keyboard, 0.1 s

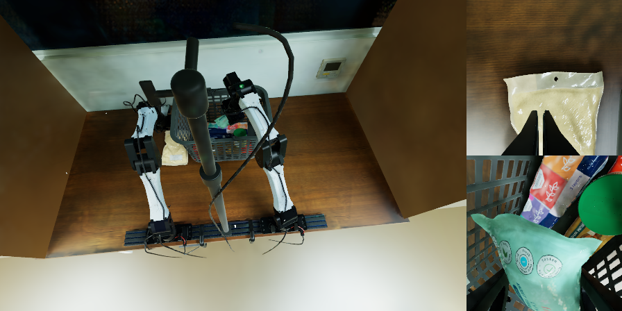R -31 791 623, -27 94 22, 43 32 -85, 60. L -355 923 665, 6 96 28, 100 -8 3, 5. Camera 1014, -1 88 47, 100 1 0

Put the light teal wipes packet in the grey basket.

R> a4 f20 w3 q2 l1 x18 L> x1
